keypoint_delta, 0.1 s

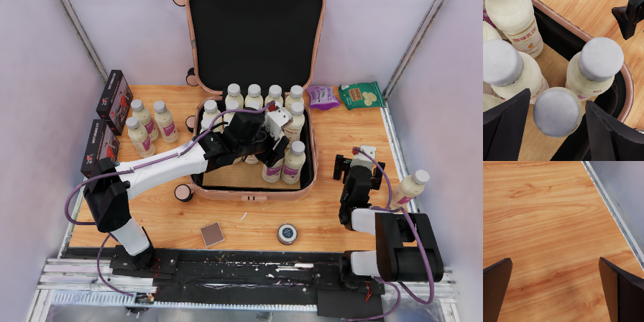R 373 869 495, 40 24 88, 91 -20 -36, 87. L 90 733 488, 73 49 48, 55 0 -83, 57. Camera 961, -1 86 51, 100 2 0

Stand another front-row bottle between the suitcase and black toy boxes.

R500500500 L500498499497500504502500496
